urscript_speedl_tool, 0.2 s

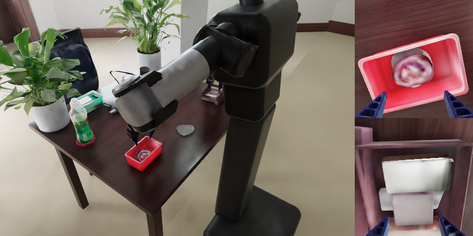R 214 802 1295, 0 100 -1, -88 1 47, 54. L -144 733 788, -11 98 13, 76 0 65, 66. Camera 843, 0 62 79, 100 0 0

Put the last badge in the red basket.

speedl(in_tool([0.004, -0.004, -0.075, 0.00, 0.00, 0.00]), a=5) # right
rq_move(108) # right
speedl(in_tool([0.000, 0.000, 0.000, 0.00, 0.00, 0.00]), a=5) # left
rq_move(91) # left
